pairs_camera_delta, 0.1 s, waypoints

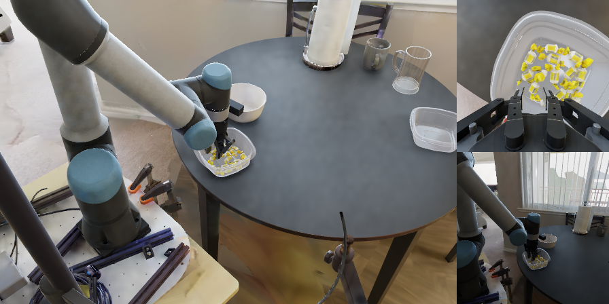R -45 -4 1231, -6 67 74, 82 46 -35, 31. Camera 916, 0 -70 -71

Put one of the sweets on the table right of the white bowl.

position x=+0 y=+14 z=+15 rotation rx=+0.0 ry=+0.0 rz=-0.1 grip=+1
